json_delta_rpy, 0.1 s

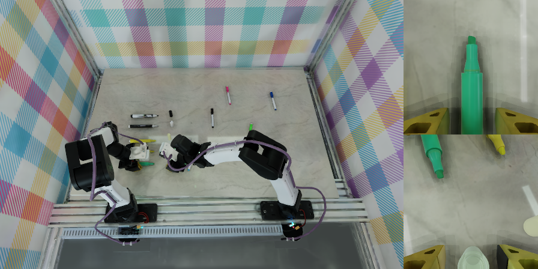R 213 160 18, 18 64 -75, 96 -29 -1, 36. L 209 291 17, -4 -45 -89, -100 0 4, 32. Camera -188 32 982, 48 -1 -88, -2 -100 0

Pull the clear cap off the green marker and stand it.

{"right": {"position": {"x": 0.7, "y": -0.5, "z": 3.6}, "grip": 0.38}, "left": {"position": {"x": 0.5, "y": 0.3, "z": 3.1}, "grip": 0.36}}
